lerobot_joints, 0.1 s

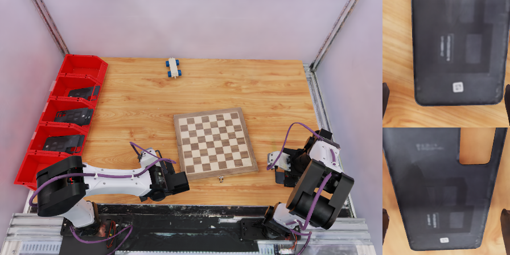R joints -30 83 44 -51 -8 -114, 193 -433 27, 6 10 -99, 99 -10 5, 92. L joints -72 91 49 -48 -35 -98, 144 88 31, 55 18 -82, 41 -91 8, 91. Camera -157 -26 992, 49 0 -87, 2 -100 1
{"right_j1.pos": -30.1, "right_j2.pos": 82.9, "right_j3.pos": 43.8, "right_j4.pos": -50.8, "right_j5.pos": -7.8, "right_j6.pos": -114.3, "right_grip.pos": 99, "left_j1.pos": -71.7, "left_j2.pos": 91.0, "left_j3.pos": 49.0, "left_j4.pos": -48.1, "left_j5.pos": -35.5, "left_j6.pos": -97.9, "left_grip.pos": 99}

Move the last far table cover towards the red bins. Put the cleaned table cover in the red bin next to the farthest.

{"right_j1.pos": -30.1, "right_j2.pos": 82.9, "right_j3.pos": 43.8, "right_j4.pos": -50.8, "right_j5.pos": -7.8, "right_j6.pos": -114.3, "right_grip.pos": 100, "left_j1.pos": -72.8, "left_j2.pos": 94.3, "left_j3.pos": 51.4, "left_j4.pos": -48.9, "left_j5.pos": -38.3, "left_j6.pos": -98.7, "left_grip.pos": 100}
